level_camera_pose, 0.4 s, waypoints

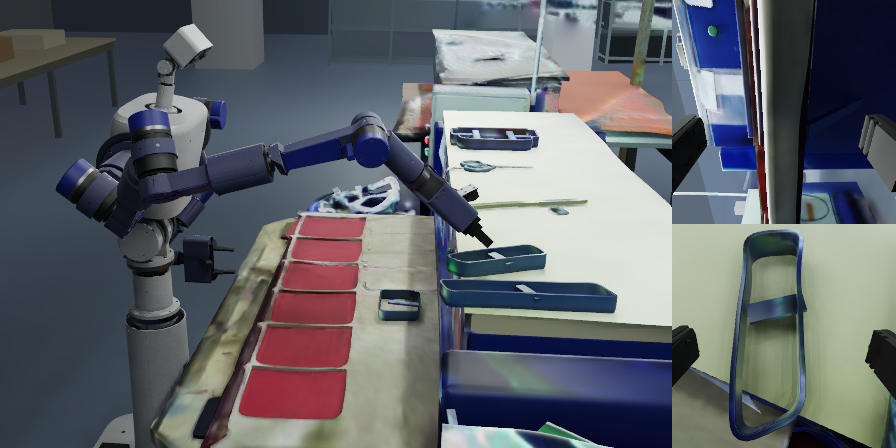R 244 487 1295, 69 70 19, 26 0 -96, 77. L -335 971 2316, 99 1 -12, -1 100 0, 68. Base. Head -3 48. Camera 993, 0 34 94, 100 0 0
R561622574569570519526500404077 L416743829599501488499600500068 B500500500 E500500

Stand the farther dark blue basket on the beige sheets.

R569634579568571520529500404078 L416743829599501488499600500069 B500500499
